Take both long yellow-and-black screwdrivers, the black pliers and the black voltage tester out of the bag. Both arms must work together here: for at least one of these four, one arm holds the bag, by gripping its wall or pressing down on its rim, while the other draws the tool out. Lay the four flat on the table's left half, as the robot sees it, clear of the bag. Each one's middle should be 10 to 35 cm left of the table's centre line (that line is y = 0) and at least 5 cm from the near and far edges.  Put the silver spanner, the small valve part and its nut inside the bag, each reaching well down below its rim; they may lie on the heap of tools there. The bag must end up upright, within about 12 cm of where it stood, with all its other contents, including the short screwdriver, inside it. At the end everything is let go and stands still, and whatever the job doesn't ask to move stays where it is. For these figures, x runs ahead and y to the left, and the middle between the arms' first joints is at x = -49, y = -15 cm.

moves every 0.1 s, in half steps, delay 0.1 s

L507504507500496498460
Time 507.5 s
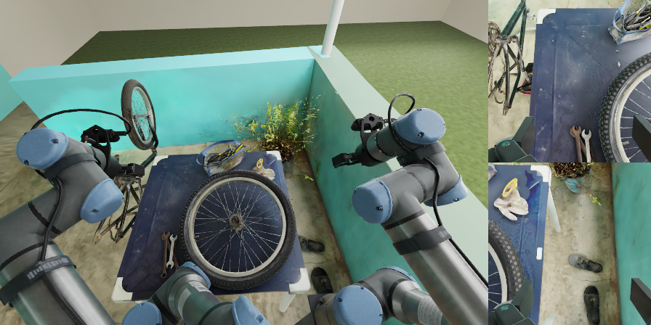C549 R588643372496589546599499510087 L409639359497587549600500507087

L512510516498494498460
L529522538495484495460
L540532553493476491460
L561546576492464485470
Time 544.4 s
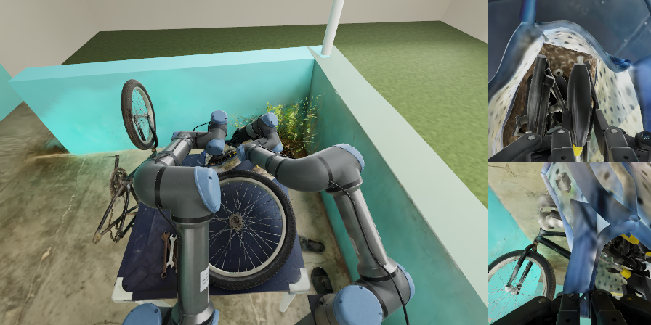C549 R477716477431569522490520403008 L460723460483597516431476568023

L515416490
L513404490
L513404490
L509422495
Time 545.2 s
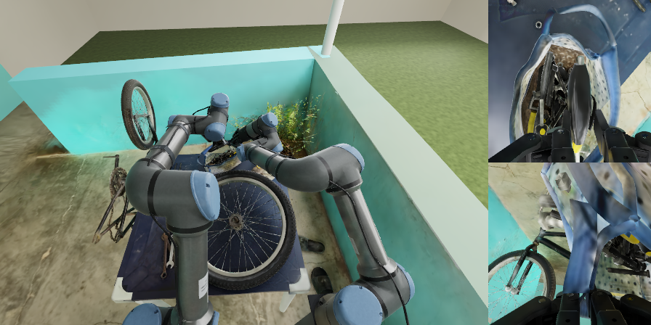C549 R477716477431569522490520403008 L463702457483597516431476568023

L502492500
L502492500
L502494502
L502496502
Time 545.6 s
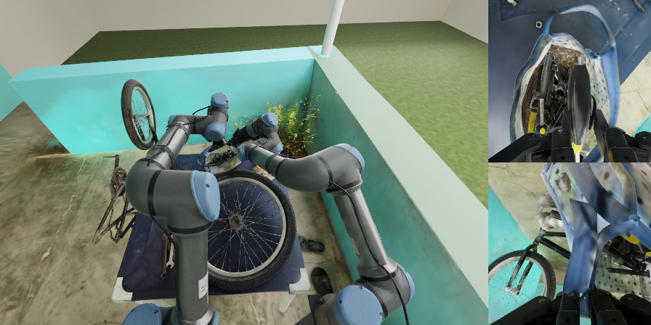C549 R477716477432570522490520403008 L463701457483597517431476568023

hold
hold
hold
L489500495500494498490
L481500491499490496490
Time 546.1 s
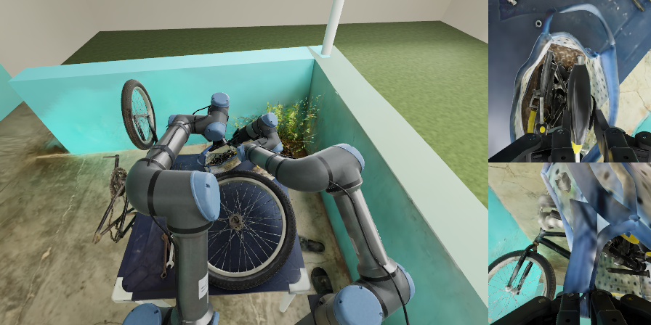C549 R477716477432570522490520403008 L464701457483597517431476568023

L453502478497478494490
L435506471497470490490
R500500500500500500526 L405508456496454486490
R502500500500500500526 L390508448496444482490
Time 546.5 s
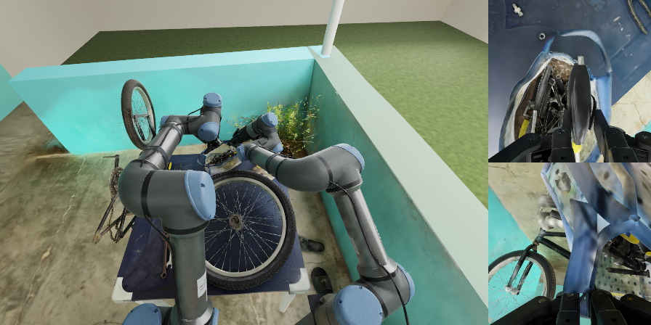C549 R477716477432570522490520403008 L455701453485598513420480557023

R502500500500500500526 L375508442494438483490
R500498500502500502516 L373510443494438483490
R497486505 L386532449494444485490
R495476509 L399550453494450485490
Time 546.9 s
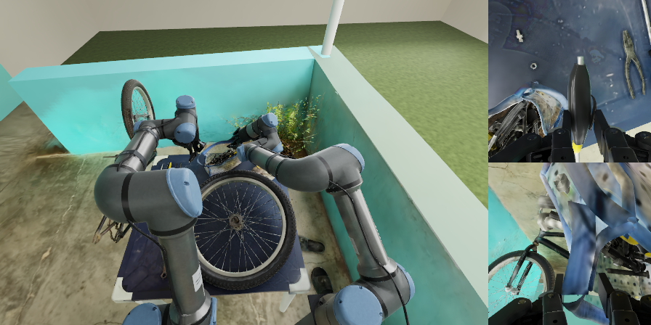C549 R477716476431569522490521403034 L433703443492600505403491524023

R492452515 L427584466496464488490
R488434518 L442604474497472490490
R504430512 L463622483499482494490
R519440503 L470624486497484496490
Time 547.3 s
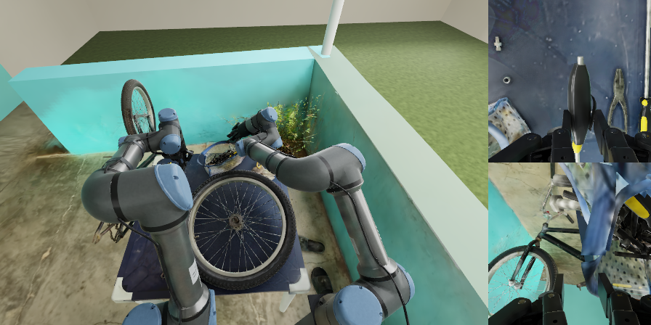C549 R476708479431569522489521403034 L420718437498600502400498501023

R559452488 L483604490500492498490
R590462476 L489584495
R622464461 L495558497
R633462457 L498546498
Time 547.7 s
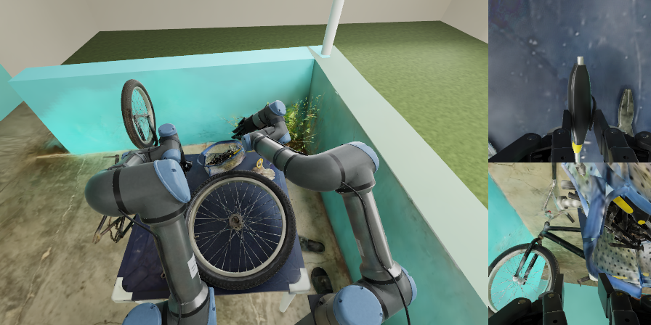C549 R487699476431569522490521403034 L417735435500600502400500496023

R641460454 L498532498
R641460454 L498528498
R622466461 L498520498
R607470467 L498514498
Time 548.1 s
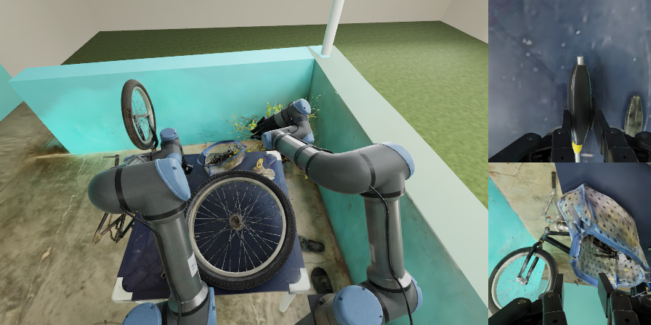C549 R512692468431569522489521403034 L417740435500600502400500496023

R570482478 L500508498498498500514
R548486485 L500506498498498500513
R519496493 L500506498498498500513
R510498497 L500504500500500498507
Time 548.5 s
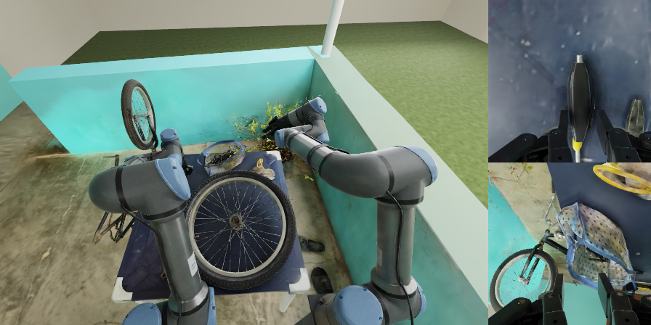C549 R525689464431569522489521403034 L417741435499600501400499495032

hold
hold
hold
L498490500
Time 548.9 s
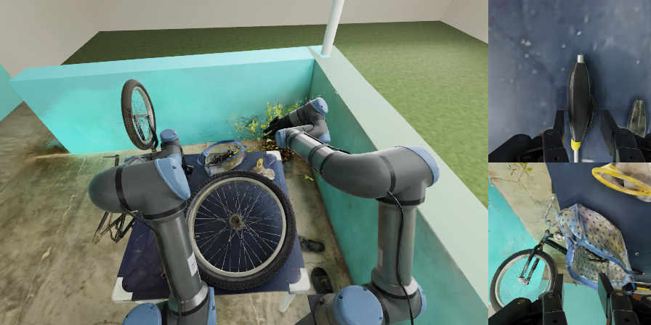C549 R525689464431569522489521403034 L417741435500600501400500495036

L500478500
L499452492
L498430488
L498426458
L497436434
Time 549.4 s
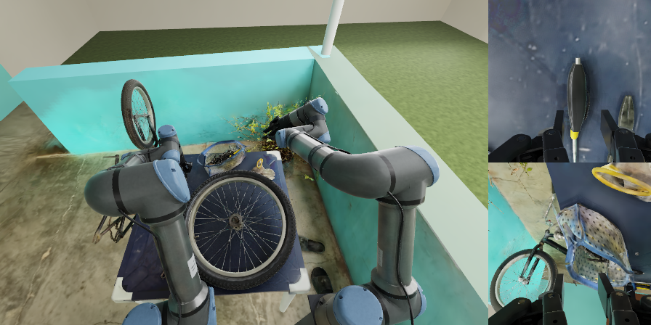C549 R525689464431569522489521403034 L417735434500600501400500495036

L496458396
L495472376
L497482357500498500500
L496482355
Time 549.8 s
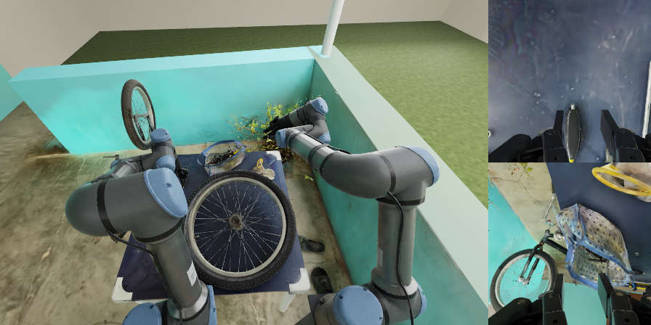C549 R525689464431569522489521403034 L416726414500600501400500495036

L500484355
L503484356500498500500
L508484356
L508484356
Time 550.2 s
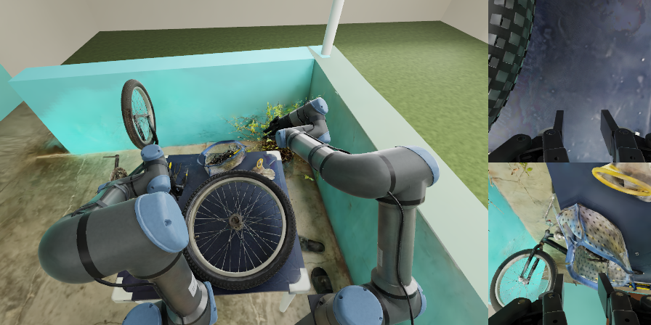C549 R525689464431569522489521403034 L416724391500600500400500494036

L514486355500498500500
L517486356
L521488358
L519488360500498500500
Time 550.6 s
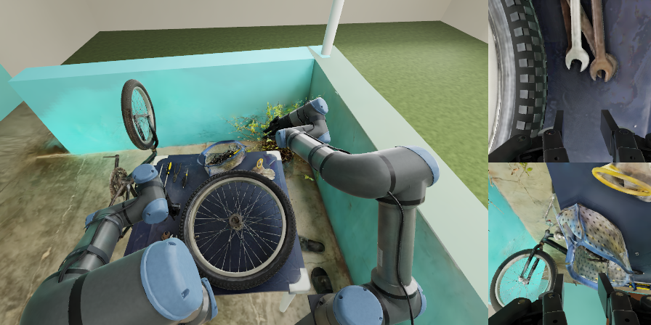C549 R525689464431569522489521403034 L419721361500600500400500492036

L518490378
L516492395
L511496430
L508498455
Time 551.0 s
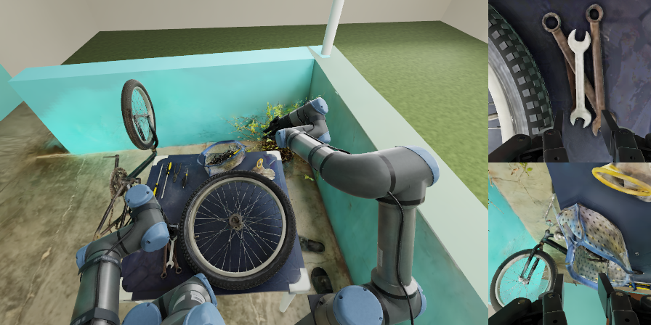C549 R525689464431569522489521403034 L422719339500600500400500492036

L503500481
L503500492
hold
hold
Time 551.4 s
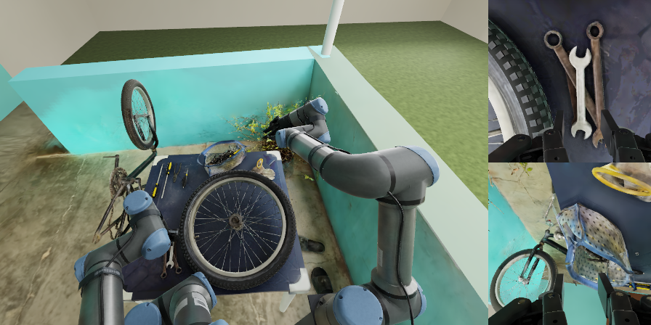C549 R525689464431569522489521403034 L423719336500600500400500492036

hold
L499510496496498499487
L497520496491498495487
L495550491480498489487
L490570489472498484500
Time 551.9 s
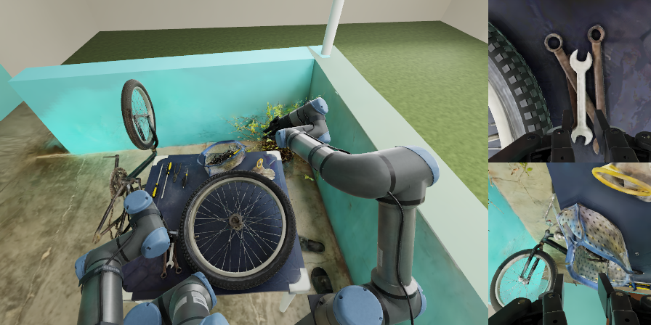C549 R525689464431569522489521403034 L422722335502600496400502491023

L492580487472498486500
L495572491481498491500
L499554492491500495500
L503542492
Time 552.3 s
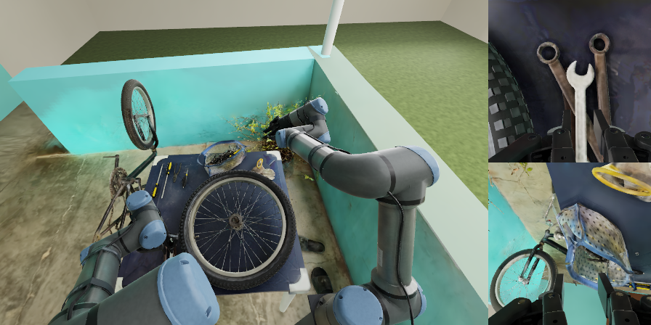C549 R525689464431569522489521403034 L421734333510598482401508489023

L503528494
L503522495
L502514498
L502510498
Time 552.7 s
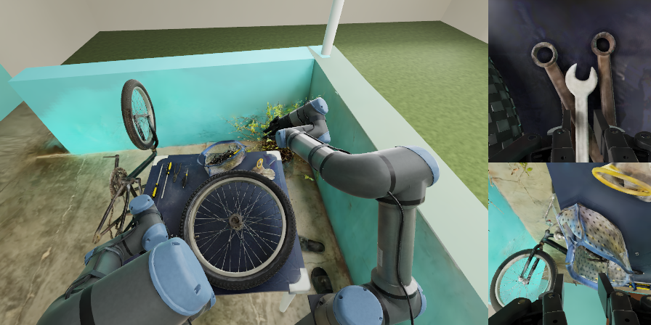C549 R525689464431569522489521403034 L422740332511597481401509489023

L500506498
hold
hold
hold
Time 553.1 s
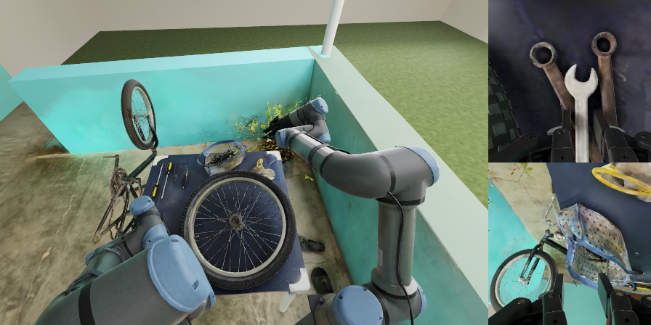C549 R525689464431569522489521403034 L422741332511597481401509489023

hold
L500500500500500500477
L500500500500500500477
L500500500500500500478
L500500500500500500485
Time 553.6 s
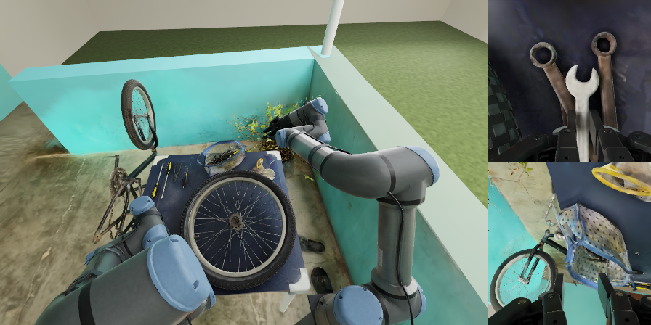C549 R525689464431569522489521403034 L422741332511597481401509489015

L500500500500500500485
L500500500500500500485
L500488500
L500478500
L497446506
L494424513
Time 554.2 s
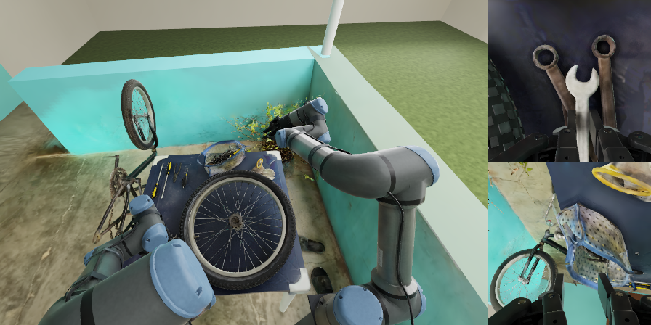C549 R525689464431569522489521403034 L422739331511597480401509489015

L487404536
L485402555500502502490
L486420591502510502490
L489440611502518502490
